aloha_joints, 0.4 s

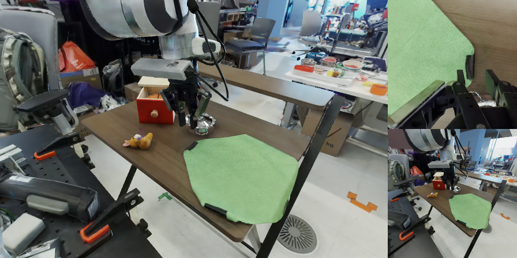R joints -4 32 4 -120 -23 152 5, 581 -10 89, 3 -14 -99, -25 96 -14, 32. Camera 255 -371 377, 59 61 -54, 73 -68 3
[-0.075, 0.552, 0.070, -2.098, -0.399, 2.661, 0.080, 0.36]

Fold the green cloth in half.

[-0.061, 0.640, 0.050, -2.054, -0.421, 2.706, 0.101, 0.36]
